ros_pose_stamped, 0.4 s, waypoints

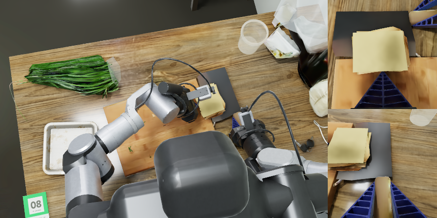R 281 -272 18, 76 9 -64, 16 -99 5, 31. L 348 -134 32, 6 -54 -84, -99 -12 0, 0. Camera 41 47 1444, 22 -4 -97, -20 -98 0
right_pose: {position: {x: 0.2810, y: -0.2720, z: 0.0179}, orientation: {x: -0.903, y: -0.084, z: -0.421, w: 0.014}}
right_gripper: {position: 0.0306}
left_pose: {position: {x: 0.3475, y: -0.1336, z: 0.0316}, orientation: {x: 0.718, y: -0.635, z: 0.213, w: 0.190}}
left_gripper: {position: 0.0000}

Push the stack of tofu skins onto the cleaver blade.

right_pose: {position: {x: 0.2810, y: -0.2721, z: 0.0176}, orientation: {x: -0.903, y: -0.084, z: -0.421, w: 0.013}}
right_gripper: {position: 0.0000}
left_pose: {position: {x: 0.3505, y: -0.1534, z: 0.0316}, orientation: {x: 0.718, y: -0.635, z: 0.212, w: 0.191}}
